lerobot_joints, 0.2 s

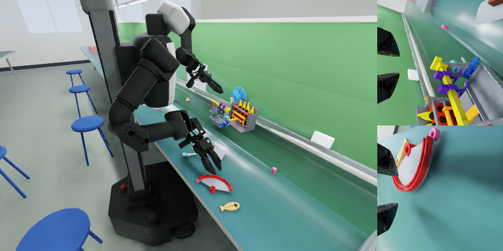R joints 41 -28 9 -131 128 -6 83, 210 -403 41, 33 -68 -65, 81 56 -18, 42. L joints 46 147 18 -145 -69 34 -27, 388 -6 278, 54 -63 -55, 66 73 -18, 25. Camera -78 -940 647, 23 83 -51, 96 -27 0
{"right_j1.pos": 41.2, "right_j2.pos": -27.8, "right_j3.pos": 9.4, "right_j4.pos": -130.8, "right_j5.pos": 128.2, "right_j6.pos": -6.3, "right_j7.pos": 83.2, "right_grip.pos": 46, "left_j1.pos": 46.4, "left_j2.pos": 146.8, "left_j3.pos": 17.7, "left_j4.pos": -145.1, "left_j5.pos": -68.8, "left_j6.pos": 34.4, "left_j7.pos": -26.6, "left_grip.pos": 27}

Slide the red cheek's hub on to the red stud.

{"right_j1.pos": 41.2, "right_j2.pos": -27.8, "right_j3.pos": 9.4, "right_j4.pos": -130.7, "right_j5.pos": 128.2, "right_j6.pos": -6.3, "right_j7.pos": 83.2, "right_grip.pos": 44, "left_j1.pos": 46.4, "left_j2.pos": 146.8, "left_j3.pos": 17.7, "left_j4.pos": -145.1, "left_j5.pos": -68.8, "left_j6.pos": 34.4, "left_j7.pos": -26.6, "left_grip.pos": 26}
